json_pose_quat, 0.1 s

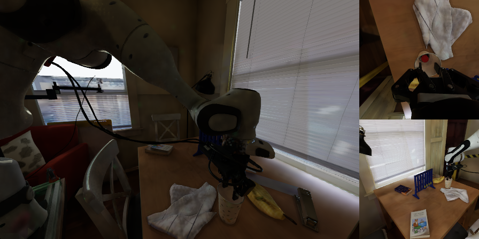R 537 -423 117, 0 1 -100, 46 89 1, 46. Camera 196 -511 453, 69 69 -24, 71 -71 0
{"arm": {"position": [0.537, -0.423, 0.117], "rotation": [0.002, -0.238, -0.971, -0.003], "gripper": 0.046}}

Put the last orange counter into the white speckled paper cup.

{"arm": {"position": [0.536, -0.422, 0.126]}}
